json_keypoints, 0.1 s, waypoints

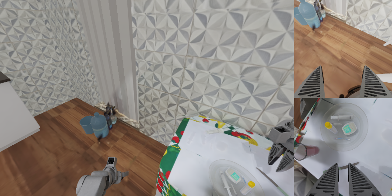R 343 -568 130, -17 8 -98, 98 0 -17, 29. L 442 218 -152, 51 -2 -86, -1 -100 2, 119. Base. Camera 47 23 692, 84 1 -54, 0 -100 0
{"right": {"points": [363.5, -577.8, 247.3, 318.5, -568.1, 133.8, 366.9, -568.2, 125.2]}, "left": {"points": [381.1, 220.5, -48.4, 441.2, 148.4, -150.4, 442.5, 287.3, -153.3]}, "base": [0.0, 0.0, 0.000]}

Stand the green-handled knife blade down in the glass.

{"right": {"points": [373.5, -583.7, 242.7, 330.9, -572.3, 128.4, 379.2, -578.3, 120.5]}, "left": {"points": [381.0, 220.5, -48.4, 441.1, 148.4, -150.4, 442.4, 287.3, -153.3]}}
